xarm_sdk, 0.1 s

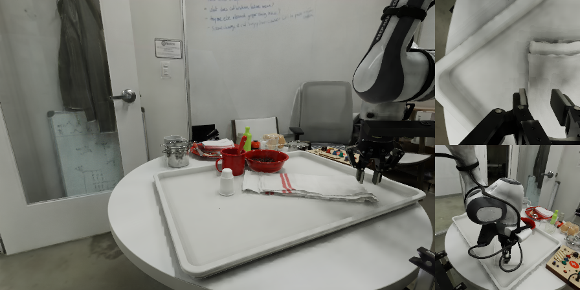R 405 -146 51, 0 0 -100, 69 73 0, 29. Camera 127 480 297, 85 -46 -25, -48 -88 -1
arm.set_servo_cartesian([404.9, -145.6, 51.2, 180.0, 0.3, 136.7])
arm.set_gripper_position(298)

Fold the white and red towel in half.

arm.set_servo_cartesian([411.9, -151.0, 33.7, 179.9, -0.1, 138.2])
arm.set_gripper_position(305)
